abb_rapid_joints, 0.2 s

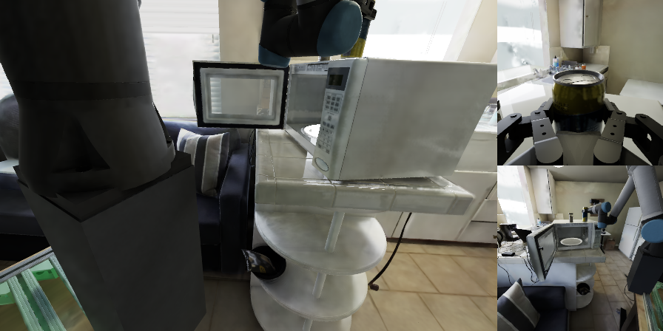R joints -208 -62 128 -240 -97 1, 592 -197 996, 81 -57 -11, -57 -82 0, 54. Camera -123 -258 857, 80 42 -43, 48 -88 4
MoveAbsJ [-208.0,-61.8,127.7,-240.0,-97.1,0.8], vmax, fine, tool0;
g_MoveTo 54.4;

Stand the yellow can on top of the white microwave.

MoveAbsJ [-207.8,-62.6,128.8,-240.3,-97.2,0.9], vmax, fine, tool0;
g_MoveTo 82.2;
